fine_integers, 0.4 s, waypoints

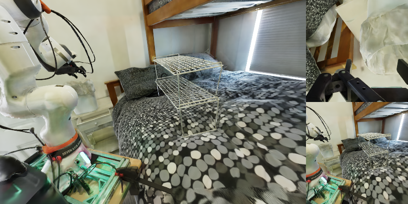R 500 390 302, 54 18 -82, -32 95 -1, 76. Camera -233 -559 484, 82 37 -44, 35 -93 -14
50020,38987,30172,-4214,25045,1173,7555

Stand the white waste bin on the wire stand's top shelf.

57300,41166,28325,-8266,24147,2653,7539
